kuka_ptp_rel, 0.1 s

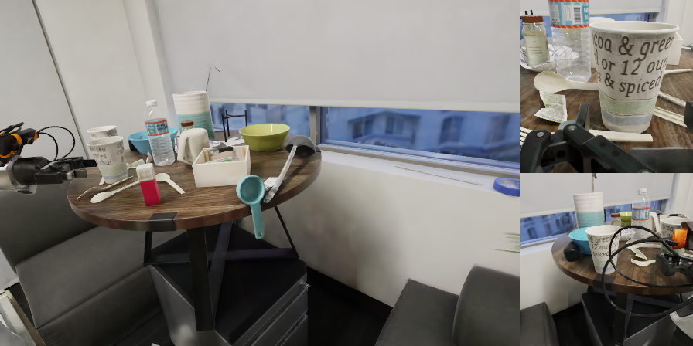R joints 30 1 39 -153 -71 85 -26, 342 172 46, 76 -64 -9, -64 -77 2, 89. Camera 82 -606 271, 73 57 -38, 59 -81 -7

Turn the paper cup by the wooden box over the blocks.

PTP_REL {A1 -0.15, A2 -0.31, A3 0.12, A4 -0.13, A5 0.02, A6 0.34, A7 -0.26}
